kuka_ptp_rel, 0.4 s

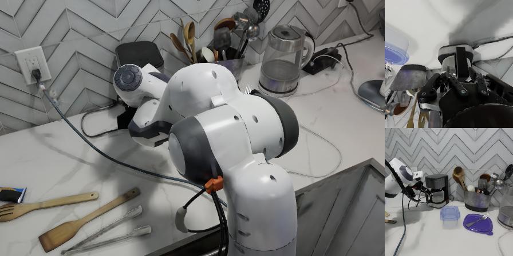R joints -2 15 9 -112 -50 160 63, 732 85 118, 63 -15 -76, 24 97 0, 56. Camera -231 202 896, 70 -21 -68, -29 -96 0

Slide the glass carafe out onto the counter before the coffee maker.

PTP_REL {A1 0.38, A2 -0.01, A3 -0.41, A4 0.02, A5 0.20, A6 0.03, A7 -0.15}
GRIP(56.5)
